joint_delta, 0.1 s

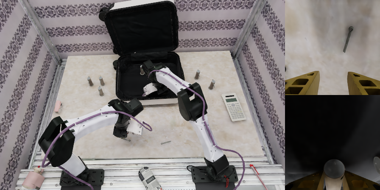R joints 29 140 122 -64 21 -80, 462 -104 38, 27 -26 -93, 92 34 18, 20. L joints -46 92 64 -62 -8 49, 198 115 84, 11 11 -99, -98 15 -10, 31. Camera -174 -15 977, 54 3 -84, -2 -100 -4

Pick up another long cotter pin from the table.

R500500500500500500480 L460534524465503524499
